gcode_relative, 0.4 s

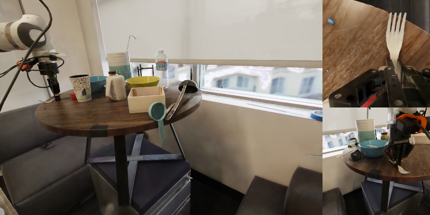R 394 260 13, 0 0 -100, 26 97 0, 11. Camera 71 -588 231, 75 55 -36, 57 -82 -5

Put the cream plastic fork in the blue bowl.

G91 G1 X2.6 Y0.0 Z40.6 A0.0 B-0.2 C8.5 S0.0
